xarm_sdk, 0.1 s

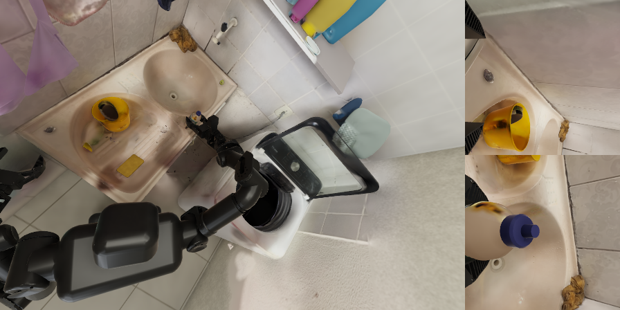R 555 -307 103, 75 44 -49, 50 -87 -1, 51. L 370 319 100, 92 -29 -25, -29 -96 4, 94. Camera 143 4 1044, 18 -49 -85, -11 -87 48
right.set_servo_cartesian([555.4, -307.2, 102.5, -179.2, -60.7, 29.3])
right.set_gripper_position(459)
left.set_servo_cartesian([369.6, 319.1, 100.4, 171.3, -75.1, -8.6])
left.set_gripper_position(850)

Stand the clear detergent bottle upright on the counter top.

right.set_servo_cartesian([556.2, -307.1, 101.5, -179.3, -60.8, 29.4])
right.set_gripper_position(94)
